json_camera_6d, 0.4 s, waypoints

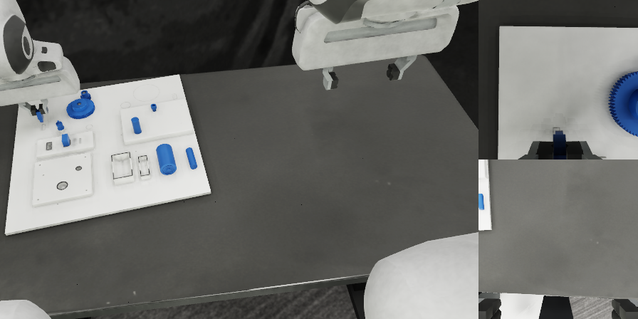R 170 -115 609, 2 65 76, 98 -16 11, 78. L -437 -109 964, 0 67 75, 97 -20 17, 8. Camera 700, 0 -66 -75
{"right": {"position": [0.170, -0.115, 0.609], "rotation": [-0.189, -0.742, 0.644, 0.982, -0.157, 0.108], "gripper": 0.078}, "left": {"position": [-0.437, -0.109, 0.964], "rotation": [-0.259, -0.719, 0.645, 0.966, -0.196, 0.170], "gripper": 0.008}}

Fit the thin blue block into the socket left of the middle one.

{"right": {"position": [0.170, -0.115, 0.609], "rotation": [-0.189, -0.742, 0.644, 0.982, -0.157, 0.108], "gripper": 0.078}, "left": {"position": [-0.412, -0.092, 0.905], "rotation": [-0.251, -0.689, 0.680, 0.965, -0.120, 0.235], "gripper": 0.004}}
